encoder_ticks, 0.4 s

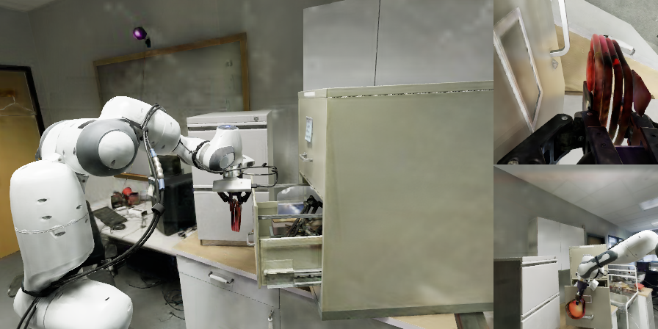R joints 12 0 -11 -117 10 132 -32, 618 32 336, 26 14 -96, -45 89 1, 25. Camera -177 -554 752, 81 53 -24, 54 -84 -5
2183,2053,1919,718,2162,3553,1685,25

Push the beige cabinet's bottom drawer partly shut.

2142,2136,1894,819,2199,3531,1616,0
